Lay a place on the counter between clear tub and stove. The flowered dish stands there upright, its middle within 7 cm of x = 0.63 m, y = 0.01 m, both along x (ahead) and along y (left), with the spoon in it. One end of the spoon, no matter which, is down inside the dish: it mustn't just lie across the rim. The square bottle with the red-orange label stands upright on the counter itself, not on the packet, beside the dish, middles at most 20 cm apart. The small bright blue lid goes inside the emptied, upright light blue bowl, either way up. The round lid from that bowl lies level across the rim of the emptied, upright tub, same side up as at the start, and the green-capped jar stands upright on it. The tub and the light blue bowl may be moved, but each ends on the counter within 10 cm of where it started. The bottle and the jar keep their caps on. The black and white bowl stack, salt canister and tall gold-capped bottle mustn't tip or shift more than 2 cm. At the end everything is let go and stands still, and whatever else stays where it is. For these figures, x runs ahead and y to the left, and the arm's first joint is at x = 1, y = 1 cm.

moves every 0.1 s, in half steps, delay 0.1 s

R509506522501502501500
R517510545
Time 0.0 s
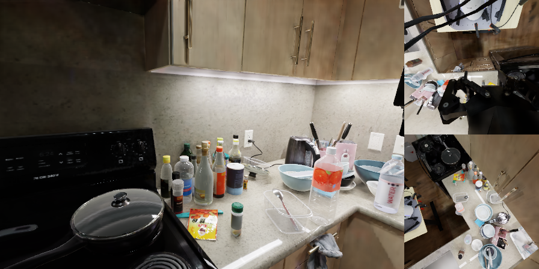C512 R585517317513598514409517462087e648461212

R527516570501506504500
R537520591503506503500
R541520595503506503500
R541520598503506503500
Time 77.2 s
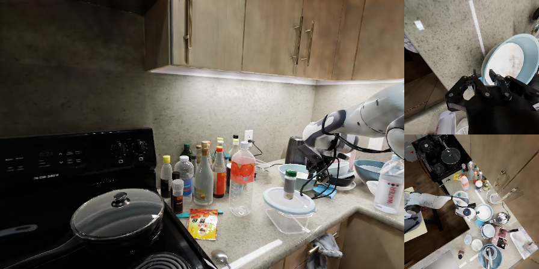C512 R640607470494597525482474595043e625515339

R504508507500500497460
R501504504499500499460
R500500503500500500460
R499498501500500500469
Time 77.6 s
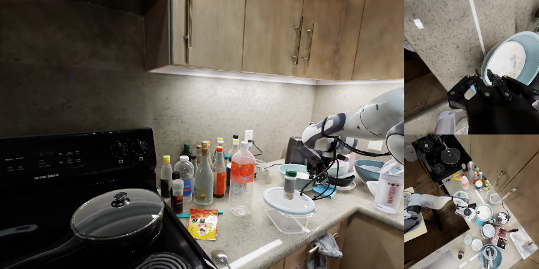C512 R641608471495597525481474595026e626518339

R499496499500500500478
R499498499500500500488
hold
hold
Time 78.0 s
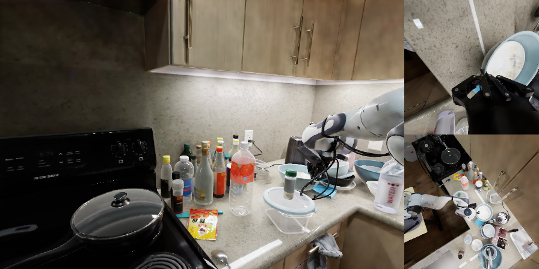C512 R641608471495597525481474595004e626518339

hold
hold
hold
hold
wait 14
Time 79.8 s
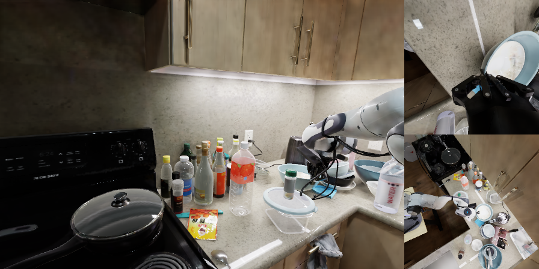C512 R641608471495597525482474595004e626517339

R502476493503498500496
R502454490506498500496
R506422468510502505496
R506392451512506510496
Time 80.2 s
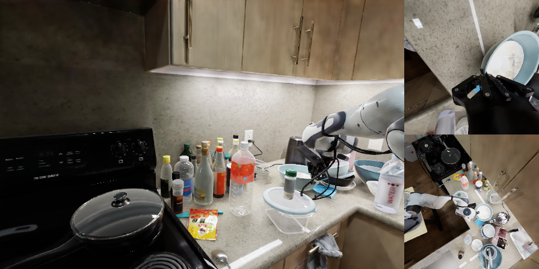C512 R641607470495596526481474595004e625513338

R507386431512512516496
R503390415509514519496
R504404407508516520496
R505420403508518523496
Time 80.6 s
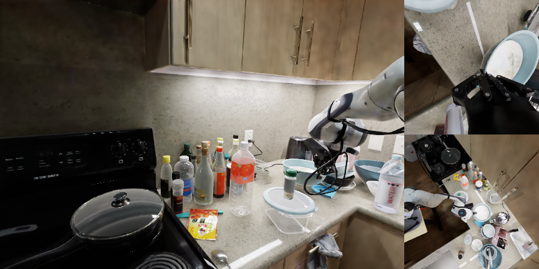C512 R642596461493596529486471595004e621496333

R508430403509520524496
R512434407509522527496
R516436409510524532496
R516436411511526536496
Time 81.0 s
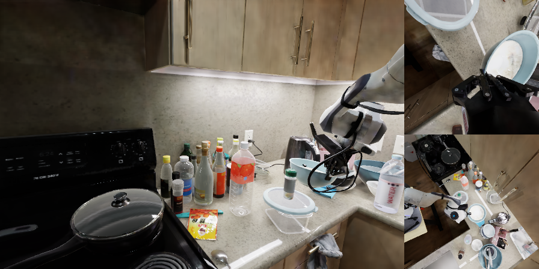C512 R642591446485595528497471596004e621480325

R518440437511522533496
R522444444514522536496
R523446457514522539496
R524450473513520532496
